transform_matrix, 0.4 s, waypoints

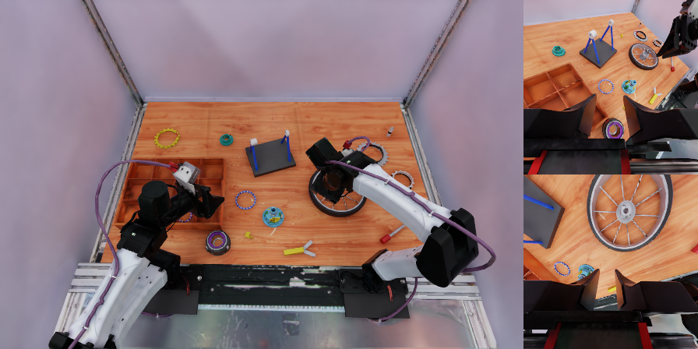R 232 -157 133, 41 -8 -91, -51 -85 -15, 32. L 202 168 182, 72 -62 -30, -58 -78 22, 57. Camera -181 8 936, 51 3 -86, 2 -100 -2
right matrix: 0.760 -0.506 0.408 0.232 -0.523 -0.849 -0.079 -0.157 0.386 -0.153 -0.910 0.133; gripper: 0.032
left matrix: 0.375 -0.583 0.721 0.202 -0.013 -0.781 -0.625 0.168 0.927 0.225 -0.300 0.182; gripper: 0.057

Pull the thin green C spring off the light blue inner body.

right matrix: 0.675 -0.730 0.109 0.247 -0.733 -0.680 -0.015 -0.116 0.085 -0.070 -0.994 0.102; gripper: 0.024
left matrix: 0.214 -0.879 0.425 0.203 -0.197 -0.465 -0.863 0.108 0.957 0.101 -0.273 0.172; gripper: 0.043
